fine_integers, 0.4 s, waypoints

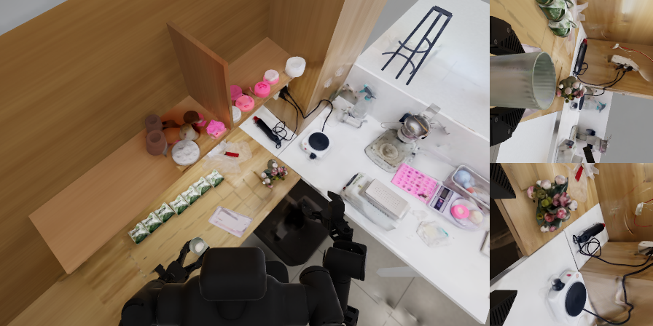R 383 -339 154, 80 23 -56, 28 -96 1, 108. L 196 144 88, 75 -64 -17, -61 -77 19, 59. Camera 64 -39 1214, 41 0 -91, -2 -100 -1
38268,-33911,15372,-26374,-3877,-14092,10780,19580,14388,8829,19885,-5193,15591,5871

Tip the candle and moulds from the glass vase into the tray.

38268,-33911,15372,-26374,-3877,-14092,10780,21777,9621,9619,19568,-3467,14135,1801
